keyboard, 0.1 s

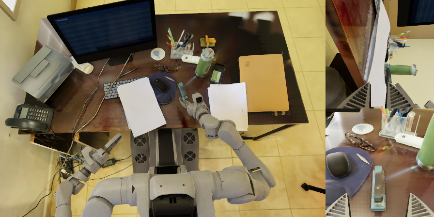R 149 1112 458, -22 65 73, 96 0 29, 92. L -258 1152 226, 62 14 77, 9 -99 11, 24. Camera 1200, 0 95 33, 100 0 0

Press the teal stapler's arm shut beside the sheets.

R> a1 f4 w4 k1 x16
